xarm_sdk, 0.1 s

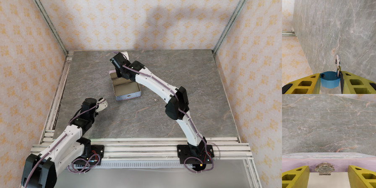R 425 94 199, 68 17 -71, 25 -97 1, 45. L 260 294 89, 78 20 -59, -49 -38 -78, 23. Camera -169 3 955, 49 -1 -87, -1 -100 0
right.set_servo_cartesian([425.3, 93.8, 198.9, 178.9, -44.5, 15.4])
right.set_gripper_position(410)
left.set_servo_cartesian([260.0, 293.9, 89.0, -127.0, -11.3, -67.2])
left.set_gripper_position(211)

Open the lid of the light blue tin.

right.set_servo_cartesian([426.3, 95.8, 202.7, 179.2, -45.3, 15.8])
right.set_gripper_position(408)
left.set_servo_cartesian([259.9, 293.7, 88.9, -127.0, -11.3, -67.2])
left.set_gripper_position(107)
